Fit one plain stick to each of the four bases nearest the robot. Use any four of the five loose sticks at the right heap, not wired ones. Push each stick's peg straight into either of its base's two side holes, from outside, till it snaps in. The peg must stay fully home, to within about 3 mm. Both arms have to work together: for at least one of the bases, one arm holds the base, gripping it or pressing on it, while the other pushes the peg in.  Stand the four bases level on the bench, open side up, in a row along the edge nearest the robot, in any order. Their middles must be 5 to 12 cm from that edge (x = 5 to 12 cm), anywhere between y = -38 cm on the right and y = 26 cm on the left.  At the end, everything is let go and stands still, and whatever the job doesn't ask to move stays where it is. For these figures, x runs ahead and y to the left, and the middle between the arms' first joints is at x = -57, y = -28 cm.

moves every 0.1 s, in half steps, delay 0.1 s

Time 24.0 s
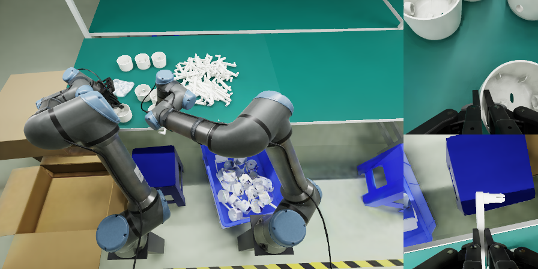C561 R447745400483598486405487529007 L386748434545589512537494407007

R378518468468596519493
R377526496465586516493
R378532517465580514493
R390538541470564511493
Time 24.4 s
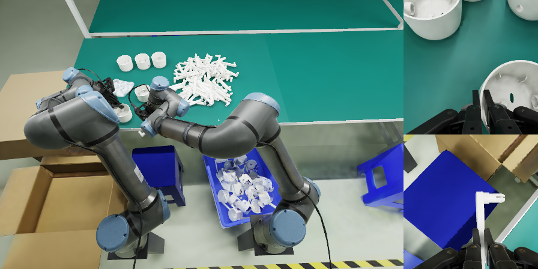C561 R424749399463591482438490578007 L386748434545589512537494407007

R404538549475552508493
R431528542482532506493
R453520531486524505493
R480510513493510502493
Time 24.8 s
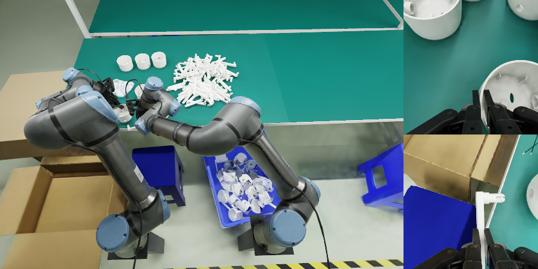C561 R410754406455587481461499592007 L386749434545589512537494407007

R490506506498506501493
hold
hold
hold
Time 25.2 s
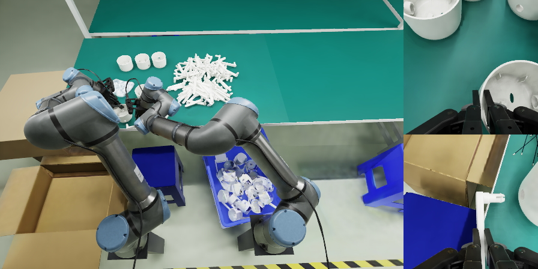C561 R409755407454587482463500593007 L386749434545589512537494407007

hold
R497502505
R493500513502502501493
R485500525 L500502500501500502493
R483500533503504503493 L500504500
R482502537
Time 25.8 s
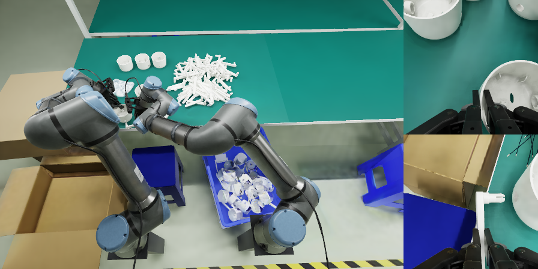C561 R407755410453587483464499593007 L386749434544589512537494407007

R486502536 L502498501501500502493
R490500530
R491500525
R493500517
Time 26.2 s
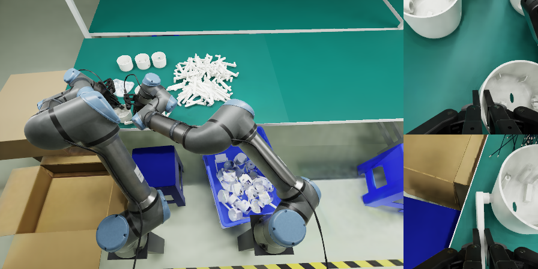C561 R405755416452586484465498593007 L386749434543589513537495407007

R496500514
R498500506
R499498504
R499498504
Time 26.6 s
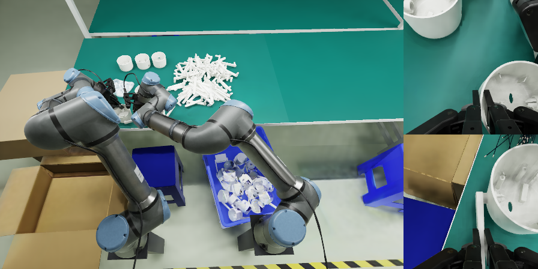C561 R404755417453586484464498593007 L386749434543589513537495407007

R499498504
R499498504
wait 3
R501498504502500501516 L501500498500500500515
R501498504502500501516 L501500498500500500515
R501494504502500501516 L501498498500500500515
R500490500500500500505 L500494500500500500505
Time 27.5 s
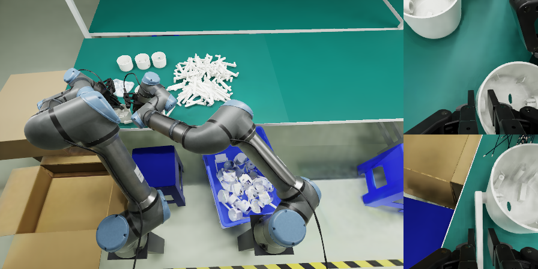C561 R404755417453587484464498593023 L386749434543589513537495407022

R500468500 L499476502
R500446500 L499458504
R517422507504492499500 L505440520
R532414513507484498500 L514436533500504500500
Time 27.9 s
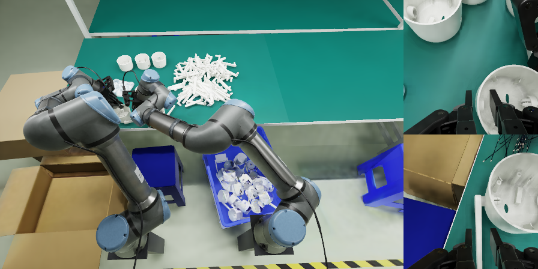C561 R405748417453587484464498593022 L386743435543589512537495407022

R567422528516468494500 L530448566500506500500
R591438539521458491500 L542466585500508500500
R623462551526444488500 L555492612499510498500
R637474555526438486500 L561504622499512498500
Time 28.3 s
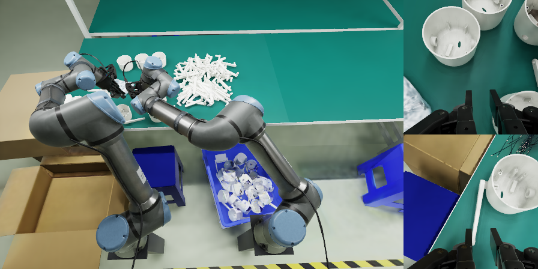C561 R420737423462591483441491581022 L393735449544589510532495406022

R644484559526432486500 L558510619499512498500
R644486559524432486500 L553510603498510499500
R644494557519430484500 L537508572498506499500
R644494559517428484500 L526508550
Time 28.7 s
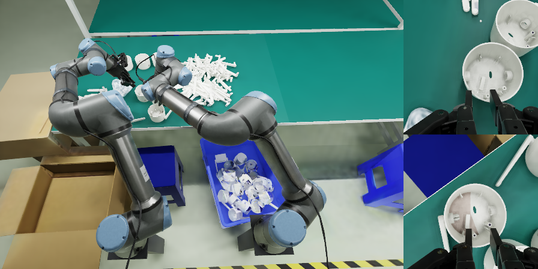C561 R446735434478596484412488546022 L403736469545589506526494404022

R644498559514428485500 L511506521
R646502559512428485500 L505504512
R646500557508428486500
R644498559506428485500
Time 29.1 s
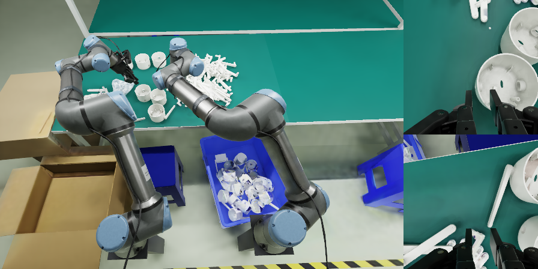C561 R473735444495599485400495501022 L404737471545589506526493404022

R629502553504434486500
R616506547502442486500
R583506532501460490500
R558504524500472492500
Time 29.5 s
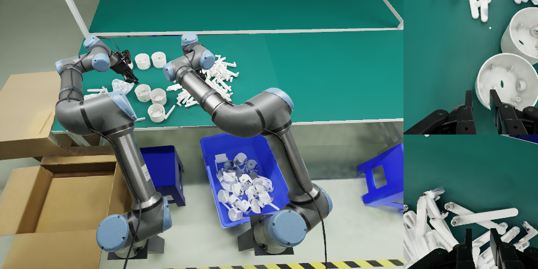C561 R495736453509599487407504464022 L404737471546589506526493404022

R524502510501488496500
R511500505501494498500
hold
hold
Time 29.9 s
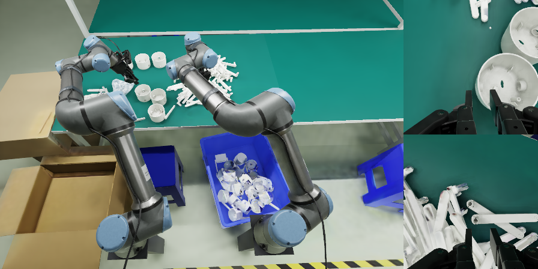C561 R498736454511599488409505459022 L404737471546589506526493404022

hold
R502508499499500502500
R504516499499498504500
R507530496498496506500
R507536496498496506500
R508546494498498506500
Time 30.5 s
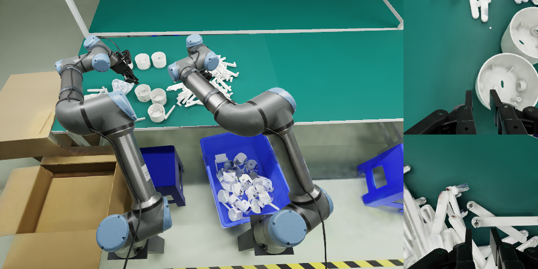C561 R499741453508599487410502457022 L404737471546589506526493404022

R508546494498498506500
R506542493
R503532495
R501518498
